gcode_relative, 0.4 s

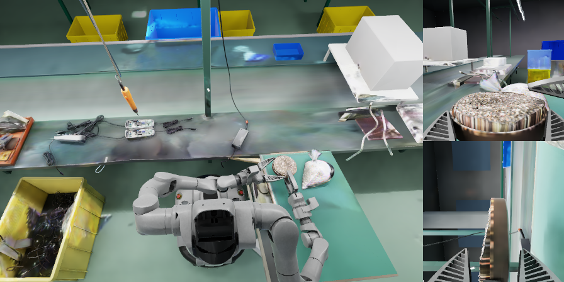R 304 -432 96, 99 15 0, 0 0 -100, 61. L 351 -389 99, 26 -96 -5, -96 -26 0, 114. Camera -179 12 1275, 53 -2 -85, -5 -100 0

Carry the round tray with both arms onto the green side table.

T1 G91 G1 X-76.6 Y-11.6 Z18.5 A0.0 B0.0 C0.0 S62.5
T2 G91 G1 X-0.5 Y0.1 Z-24.6 A0.0 B0.0 C0.0 S73.5
